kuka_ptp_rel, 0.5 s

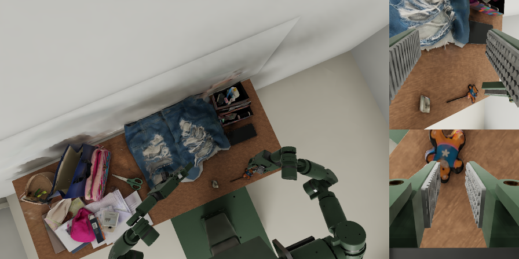R joints 132 -72 52 105 64 -115 110, 317 -274 62, -13 29 -95, 78 62 8, 23. L joints -120 -90 139 -116 -32 85 -74, 457 20 204, 26 -68 -69, -1 -71 70, 55. Camera 484 -30 1458, 9 -4 -100, -40 -92 0

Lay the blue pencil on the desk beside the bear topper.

R: PTP_REL {A1 0.12, A2 -0.42, A3 0.01, A4 -0.51, A5 -1.74, A6 1.02, A7 -1.56}
R: GRIP(24.2)
L: GRIP(58.1)
